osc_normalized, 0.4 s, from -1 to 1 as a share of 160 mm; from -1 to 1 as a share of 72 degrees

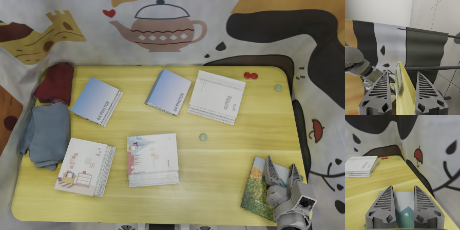R 365 -402 32, 78 -25 -57, -31 -95 -1, 74. L 130 -236 18, 21 -95 -21, -7 20 -98, 94. Camera 278 -47 780, 33 2 -94, 2 -100 -2

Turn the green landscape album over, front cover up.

[-0.053, 0.002, 0.003, 0.002, 0.001, -0.012, -0.25, 0.000, 0.000, 0.000, 0.000, 0.000, 0.000, -0.58]
